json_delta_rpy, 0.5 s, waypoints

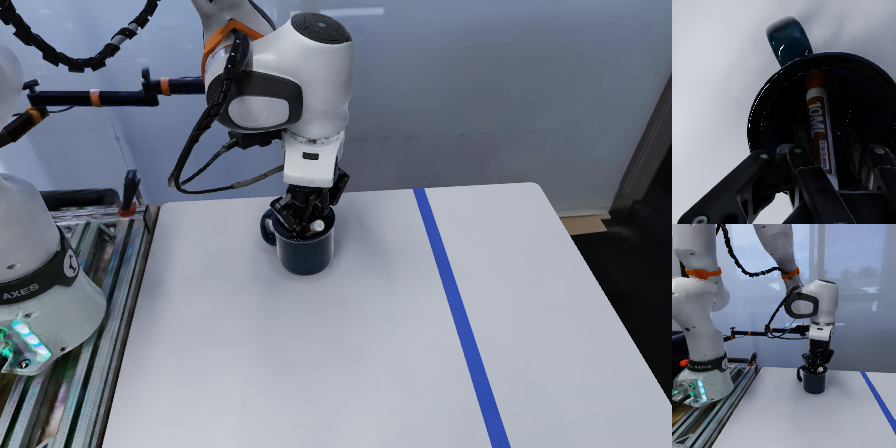R 372 127 81, -7 10 -99, 82 58 0, 33. Camera 357 -480 650, 7 73 -68, 100 -10 0

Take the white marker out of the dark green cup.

{"arm": {"position": {"x": -0.7, "y": -1.6, "z": 1.9}, "grip": 0.00}}
